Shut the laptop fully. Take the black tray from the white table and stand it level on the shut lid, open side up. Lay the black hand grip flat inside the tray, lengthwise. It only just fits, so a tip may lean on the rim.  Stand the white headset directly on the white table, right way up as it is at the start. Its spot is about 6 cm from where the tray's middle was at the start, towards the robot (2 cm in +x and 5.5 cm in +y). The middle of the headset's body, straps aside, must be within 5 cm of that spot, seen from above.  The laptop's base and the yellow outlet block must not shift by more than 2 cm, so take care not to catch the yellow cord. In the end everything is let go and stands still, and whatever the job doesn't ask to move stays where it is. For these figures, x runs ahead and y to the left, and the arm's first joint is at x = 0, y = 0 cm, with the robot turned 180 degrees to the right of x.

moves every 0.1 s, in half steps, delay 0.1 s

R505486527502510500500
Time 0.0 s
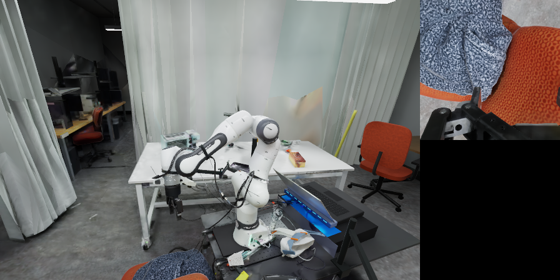C519 R458671443508596473553473420088e563565483

R511472553504520498500
R518460578506528499500
R523460573506526499500
R528454577506528499500
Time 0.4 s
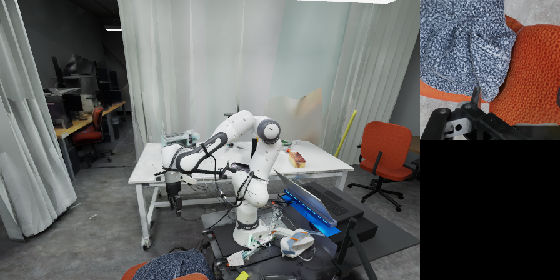C519 R457668451505596474545474414088e567565483

R532454580508530497500
R533452588508532497500
R531460574508526497500
R530458576508528497500
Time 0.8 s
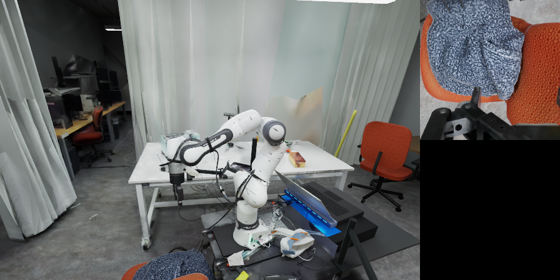C519 R460662460503597476533476409088e574567483

R530456579508530497500
R531452588508532497500
R526458575508526497500
R526454577508528497500
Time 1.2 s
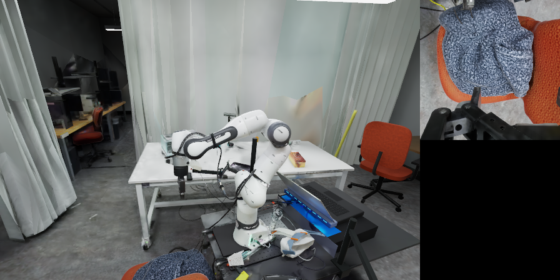C519 R462657471500598479520479404088e580569482

R526452579509530495500
R525446589509534495500
R522454577509528495500
R522452579508528497500
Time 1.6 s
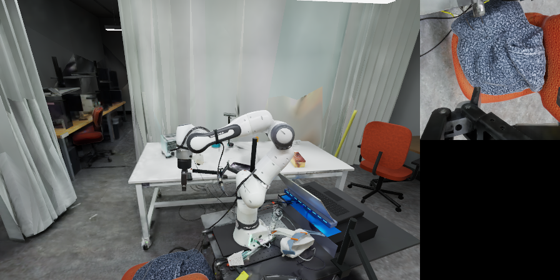C519 R465652481498598482506482402088e585571480

R524452581509530495500
R527448589509532495500
R524454575507528495500
R524452577507528495500
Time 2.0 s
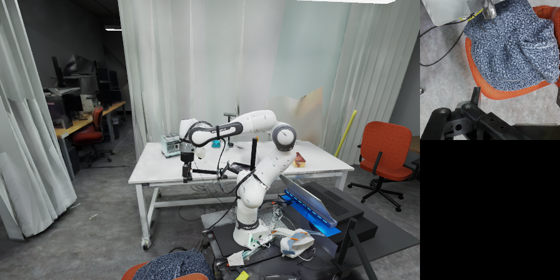C519 R468646494496599486490485402088e588572477

R526450581509530495500
R527448589509534493500
R524454575509528495500
R524452577509528493500
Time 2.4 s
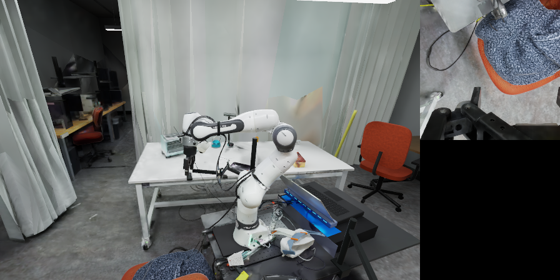C519 R470640504494599489476488404088e588572475

R524452581509530493500
R525448589509534493500
R522456577507528493500
R526456579505530492500
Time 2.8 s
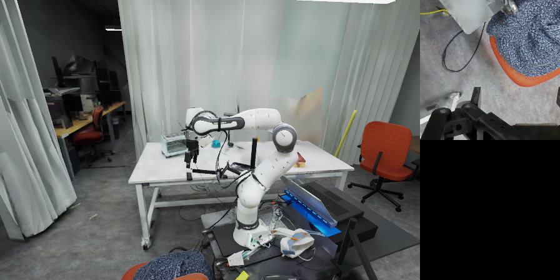C519 R473634515493600494463491408088e588572473

R532456580505532490500
R537450588507536491500
R529460567505528490500
R540460564505528492500
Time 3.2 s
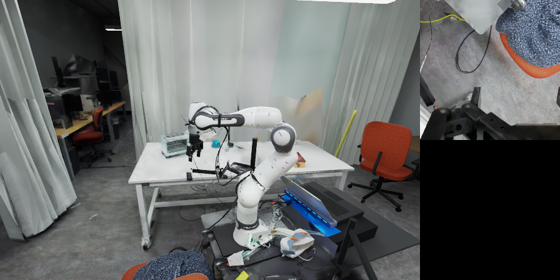C519 R476630524493600496451493413088e587572471

R550458561503532490500
R560456566503536490500
R572452564503538492500
R580452559501538492500
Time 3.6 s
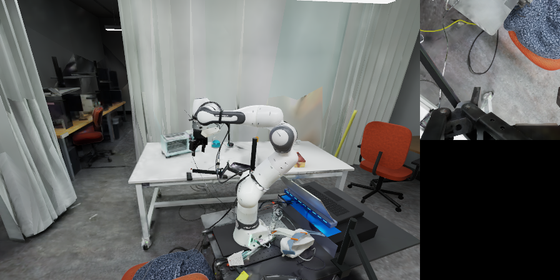C519 R483625532495600498438495421088e587571469

R589454551501538492500
R569464535501528494500
R573464530501528494500
R580466526499530494500
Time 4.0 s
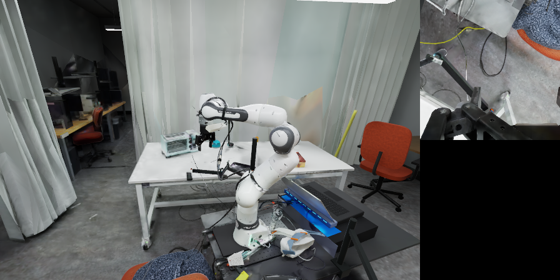C519 R494619539496600499426497433088e588572466

R594464528499532494500
R582466525498528496500
R584466523498528496500
R588464523498530496500
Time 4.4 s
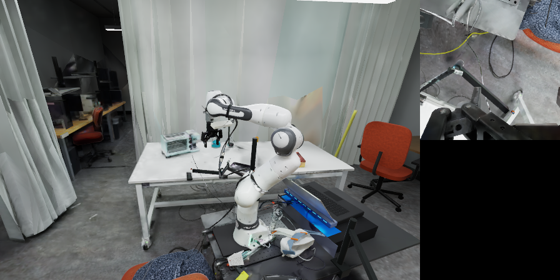C519 R505616542497600499417497444088e590574462

R596462526498534496500
R580468522498528496500
R582466521498528496500
R586466521497530494500
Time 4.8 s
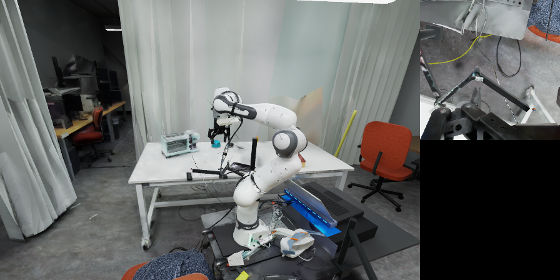C519 R515612545497600498411496455088e591575460

R596464524497534494500
R582468523497528494500
R584466523496530496500
R586464523497530494500
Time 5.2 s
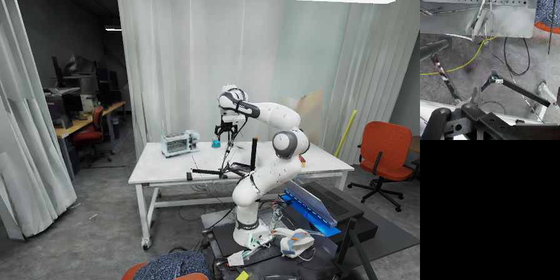C519 R527609549497600497405497469088e592576457

R594462524497534494500
R580466520497528494500
R582466523497530494500
R586464523497532494500
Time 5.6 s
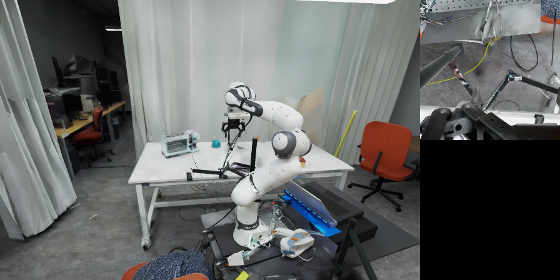C519 R539605552497600497402497483088e591576455

R594462528495534493500
R580466522495528493500
R582466525495530493500
R584464525495532493500
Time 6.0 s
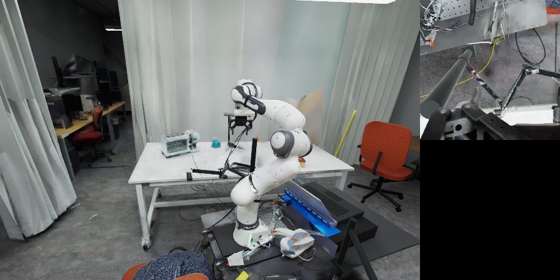C519 R549602555497600497400497495088e590575455

R594462528493534493500
R580466522493528493500
R583468517493530493500
R587470511493534493500
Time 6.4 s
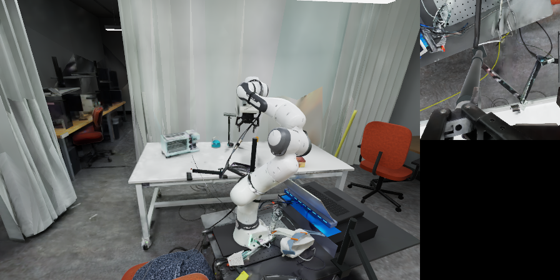C519 R562598558496600496401497511088e588574455

R594470510493538493500
R601476496490540495500
R602482484490542497500
R593486477490540497500
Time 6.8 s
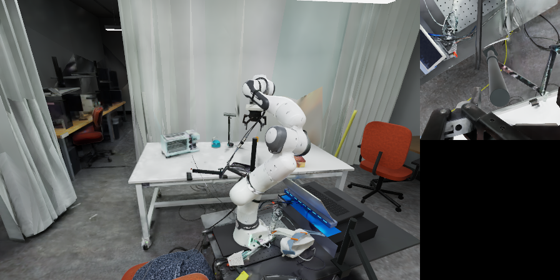C519 R575596559496600494404497529088e586573455

R586494463490538499500
R581502452490538499500
R580508442490538501500
R575514433490536501500
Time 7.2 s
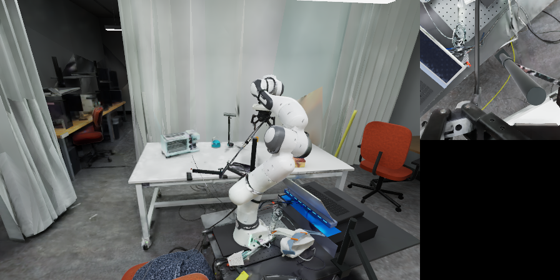C519 R586596554493599492411498546088e586574452

R572522425492536503500
R567530420491534505500
R551528433494528503500
R549530433494528503500
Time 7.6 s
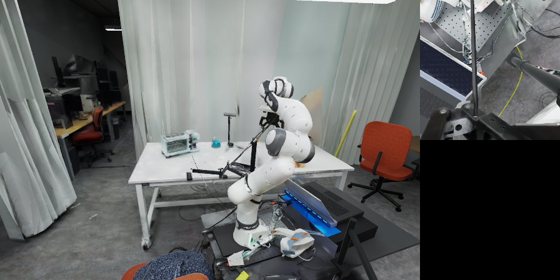C519 R595599545490599490419497559088e586576446

R552532429492528503500
R556534423489532505500
R547530434492526503500
R549530433493526505500
